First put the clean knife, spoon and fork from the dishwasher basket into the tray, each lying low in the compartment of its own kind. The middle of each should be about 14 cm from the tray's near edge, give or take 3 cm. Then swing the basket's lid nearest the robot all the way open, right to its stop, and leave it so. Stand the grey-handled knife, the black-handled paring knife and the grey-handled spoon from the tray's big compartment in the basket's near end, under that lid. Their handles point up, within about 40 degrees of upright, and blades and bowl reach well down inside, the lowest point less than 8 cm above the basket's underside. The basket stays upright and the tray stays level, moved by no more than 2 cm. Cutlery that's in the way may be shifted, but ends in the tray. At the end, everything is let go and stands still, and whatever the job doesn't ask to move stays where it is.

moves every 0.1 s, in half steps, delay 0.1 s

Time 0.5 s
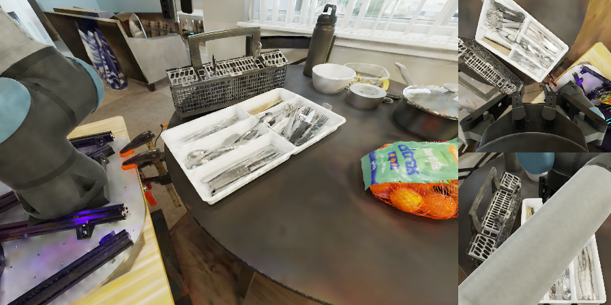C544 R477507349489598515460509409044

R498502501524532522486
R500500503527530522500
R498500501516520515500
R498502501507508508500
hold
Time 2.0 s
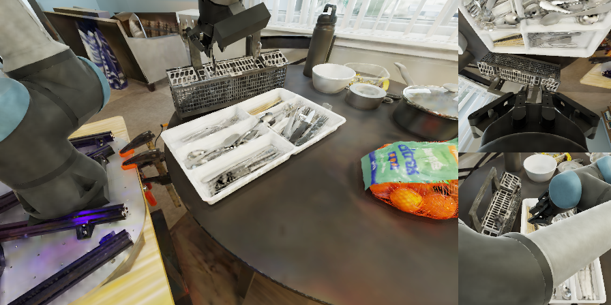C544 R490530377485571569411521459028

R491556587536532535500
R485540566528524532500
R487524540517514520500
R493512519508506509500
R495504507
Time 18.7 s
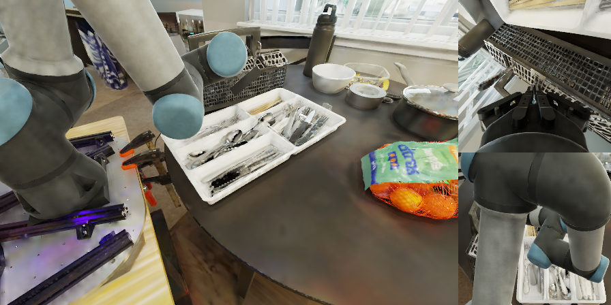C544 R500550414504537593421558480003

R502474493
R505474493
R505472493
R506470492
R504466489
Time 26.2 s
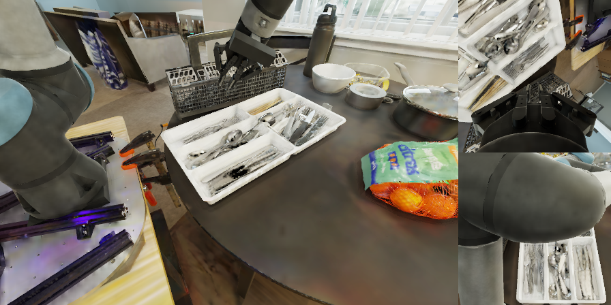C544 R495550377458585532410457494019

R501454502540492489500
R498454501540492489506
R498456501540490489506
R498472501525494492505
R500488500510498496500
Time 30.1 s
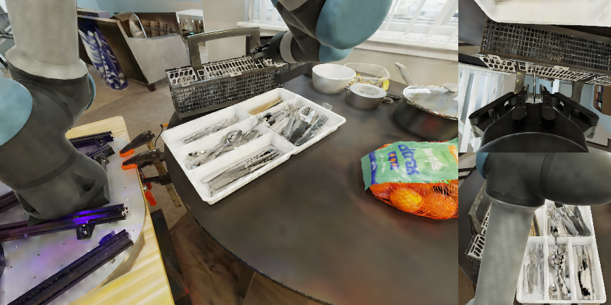C544 R520542415459530586413513453024

R500500500500500500477
R500500500500500500493
R500500500500500500495
R500500500500500500495
R500500500500500500495
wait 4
R500490497
R500480494
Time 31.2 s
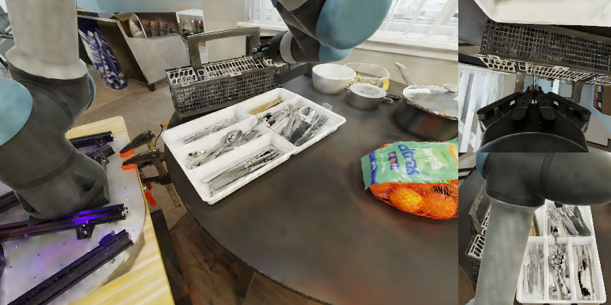C544 R520542415459530586412513453005

R501472492
R502472493
R502470493
R503470492
R505464488
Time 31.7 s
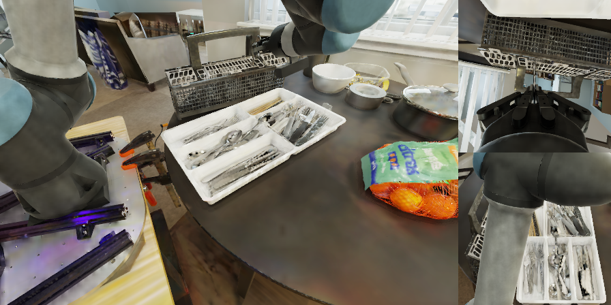C544 R520537414458529586412513453005

R505462485
R506456482
R507454478
R509444474
R509438471
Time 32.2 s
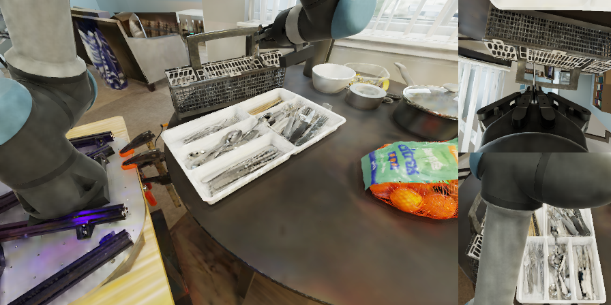C544 R520529410458529586412512453005

R511430467
R511428464
R511424464494502500495
R510424465490506501495
R507432478477512504495
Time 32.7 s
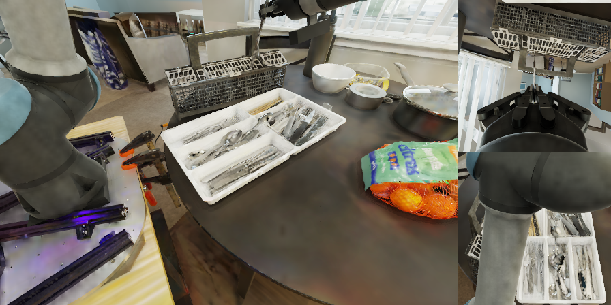C544 R522514403459531586412511454005

R505440488470516508495
R503446497461520510495
R500446497461520510495
R499448498461520510495
R499448498462520512495
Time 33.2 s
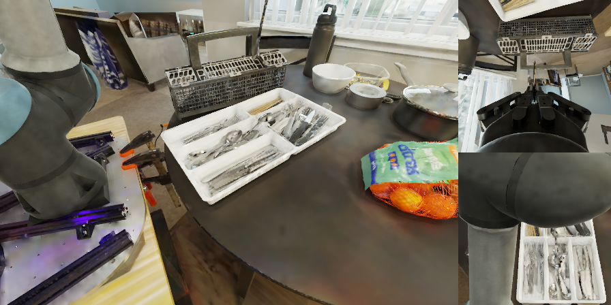C544 R523501401467550580406494465005

R500466500477512507495
R500482500490506501495
R500496500
R501496502
R500496500
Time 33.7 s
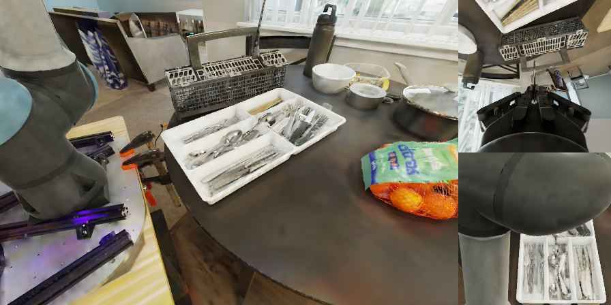C544 R523497401471559575405486473005

R500496500
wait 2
R500502500498500501495
R499516493492502507495
R498534486485504513495
R496556477477506520495
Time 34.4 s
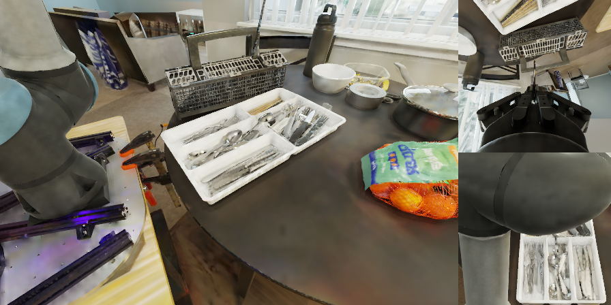C544 R523498400470561574405484474005

R495574470468508525495
R493590461461510528495
R491600453454514532495
R488608444448516535495
R487614437444520536495
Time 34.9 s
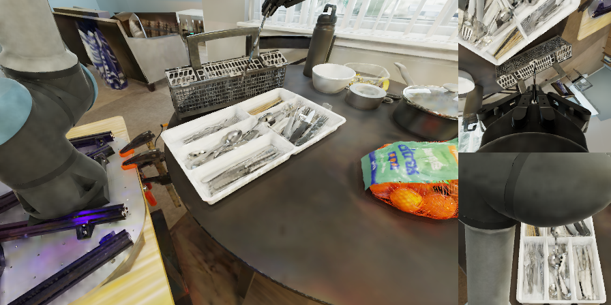C544 R522515391462572557409459491005

R488616431439520534495
R487614424436522529495
R487610418431524528495
R489606414430526523495
R491600413429524519495
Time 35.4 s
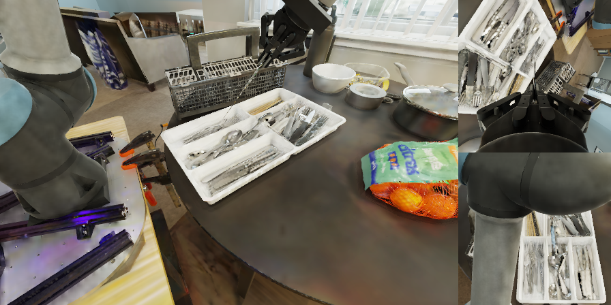C544 R520540374450583525423444532005

R493592413430522513495
R495584415431522509495
R497574418436522505495
R498564425440518501495
R501556431445516498495
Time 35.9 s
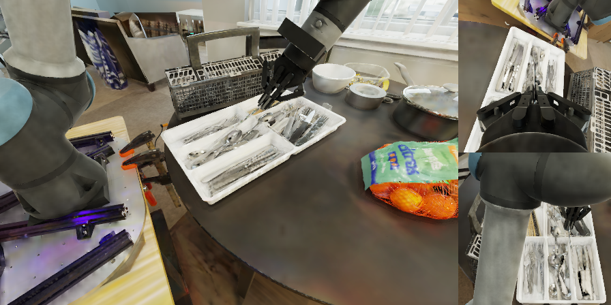C544 R519558354445583490437467570005

R501548441451512495495
R502540448459512496495
R501532459468508496495
R502524469476506497495
R500516482483502499495
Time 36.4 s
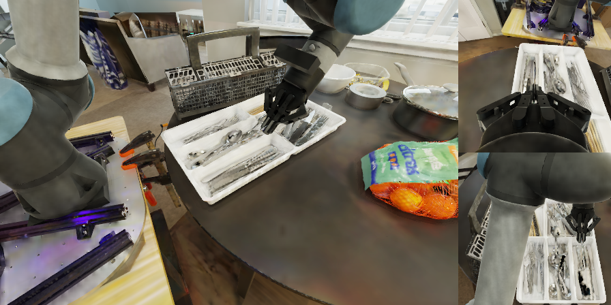C544 R520567342446578467443495582005

R498510491492502499495
R497506500
R497504500
hold
hold
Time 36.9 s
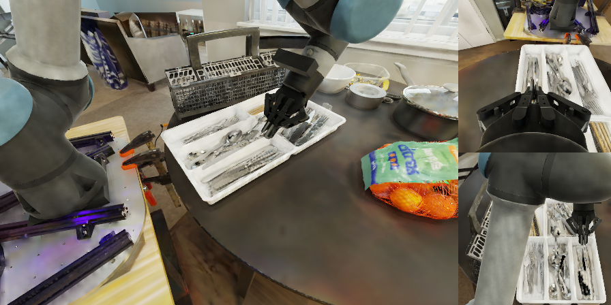C544 R520568340446576464444500583005

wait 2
R500526500
R502574499
R502592499
R499560498
R499518498
hold
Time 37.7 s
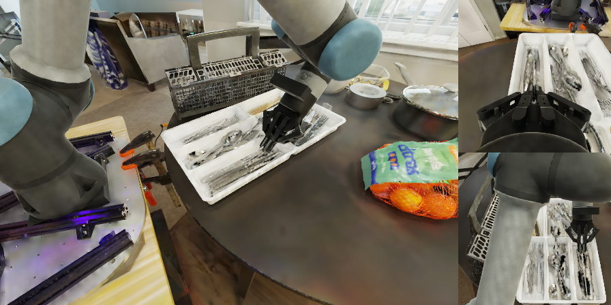C544 R520581340446576464444500583005

hold
hold
R500500500500500500514
R500500500500500500510
R500498500500500500510
R500496500
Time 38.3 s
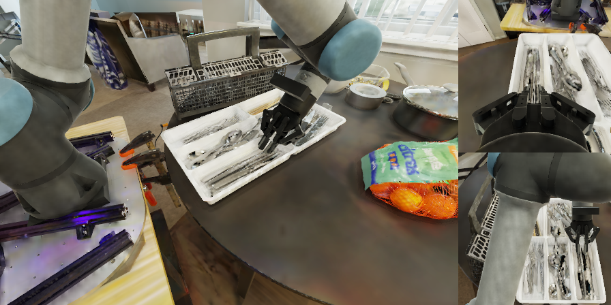C544 R520581340446576464444500583016

R500472500
R502448499
R500430503510492499500
R497430505520486499500
R492442509530478498500
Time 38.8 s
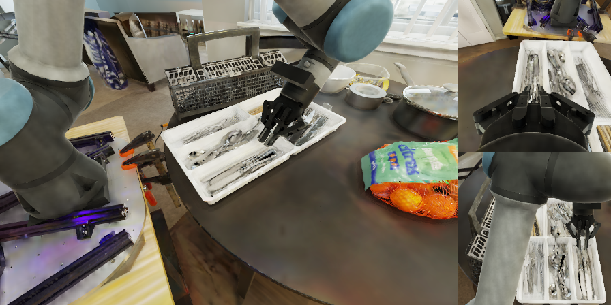C544 R519572340447577465442497581015

R491452511531476497500
R489460512533474495494
R489460512533476495494
R489462512534476497492
R489462512533476498500
